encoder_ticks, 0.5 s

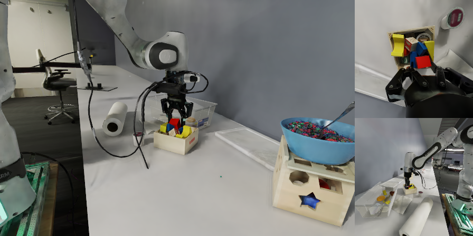R joints -5 10 13 -124 -5 137 -19, 564 82 74, 4 0 -100, -52 85 -2, 59. Camera 213 -620 362, 43 85 -32, 90 -44 4
1993,2167,2201,638,1993,3610,1834,59

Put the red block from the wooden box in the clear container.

1996,2167,2198,637,1993,3612,1831,19
